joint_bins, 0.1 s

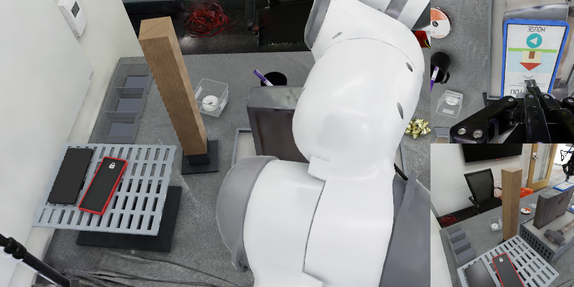R joints 8 15 -27 -90 20 98 -116, 609 -110 397, -1 25 -97, -100 -4 0, 1. Camera -10 4 1066, 55 21 -81, 13 -98 -16

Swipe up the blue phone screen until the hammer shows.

129 128 127 128 128 128 129 1
